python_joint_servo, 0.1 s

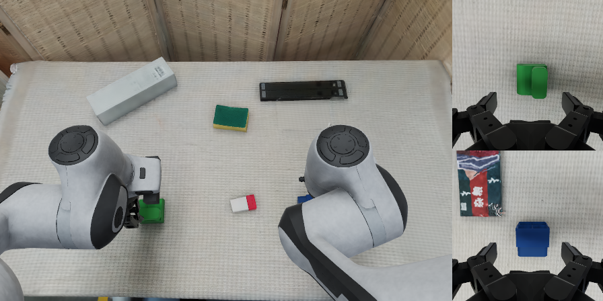R joints 9 -6 -2 -151 -17 145 64, 423 -218 133, 3 -16 -99, -100 -3 -3, 85. L joints 16 -6 -22 -152 -6 148 41, 419 204 126, 1 -2 -100, -100 -5 -1, 85. Camera 234 -12 857, 39 2 -92, 1 -100 -2
right.servo_j([0.165, -0.099, -0.042, -2.642, -0.297, 2.532, 1.125])
right.gripper.move(0.085)
left.servo_j([0.275, -0.105, -0.388, -2.660, -0.102, 2.576, 0.709])
left.gripper.move(0.085)

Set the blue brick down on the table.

right.servo_j([0.176, -0.125, -0.041, -2.636, -0.260, 2.479, 1.089])
left.servo_j([0.269, -0.123, -0.377, -2.660, -0.144, 2.550, 0.757])
